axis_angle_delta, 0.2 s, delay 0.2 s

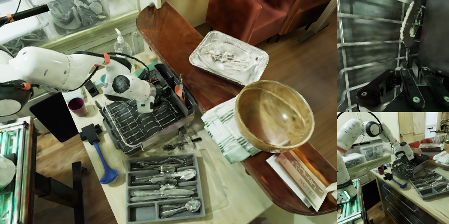R 787 171 70, 57 22 -79, 74 29 61, 16. Camera 636 -406 960, 13 49 -86, 97 -25 1

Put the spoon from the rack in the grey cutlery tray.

position: 0.0 -0.1 -0.4; rotation: -0.77 0.64 -0.05 0.6; gripper: 0.0
